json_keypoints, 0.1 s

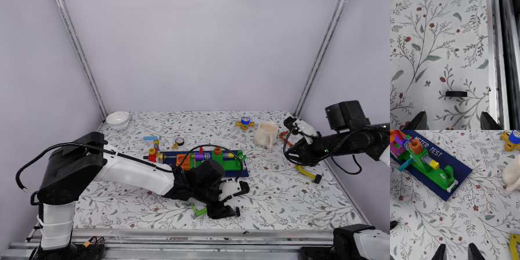R 249 -290 208, 50 44 -74, 66 -75 0, 21. L 146 -99 60, 6 -70 -71, -100 -8 -1, 54. Camera -173 6 660, 77 2 -64, 1 -100 -2
{"right": {"points": [188.6, -343.8, 297.5, 235.1, -275.1, 208.3, 262.3, -305.8, 208.3]}, "left": {"points": [138.1, -14.9, 145.2, 108.6, -102.0, 59.7, 182.6, -96.1, 60.3]}}

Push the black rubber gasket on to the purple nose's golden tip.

{"right": {"points": [188.5, -343.8, 297.3, 235.0, -275.2, 208.2, 262.1, -305.8, 208.1]}, "left": {"points": [139.1, -23.3, 135.8, 109.6, -111.7, 51.6, 183.3, -105.8, 52.1]}}
